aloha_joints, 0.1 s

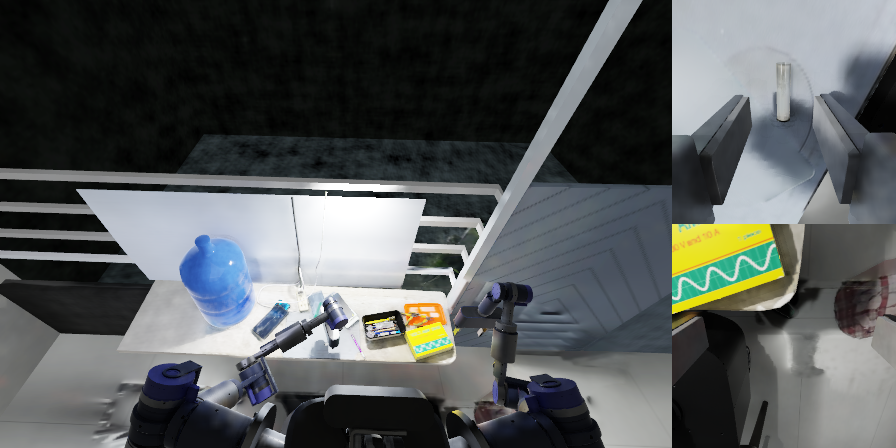R joints 117 -69 -67 -105 12 138 -5, 414 -475 216, -1 0 -100, 1 -100 0, 90. L joints 51 99 -47 -67 -22 100 10, 437 90 60, 0 0 -100, -94 -33 0, 33. Camera -116 64 1354, 70 1 -71, 3 -100 1
[0.885, 1.724, -0.816, -1.173, -0.383, 1.748, 0.177, 0.37, 2.048, -1.210, -1.176, -1.826, 0.217, 2.411, -0.088, 1.00]

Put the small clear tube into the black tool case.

[0.882, 1.701, -0.773, -1.167, -0.420, 1.718, 0.154, 0.32, 2.048, -1.210, -1.176, -1.826, 0.217, 2.411, -0.088, 1.00]
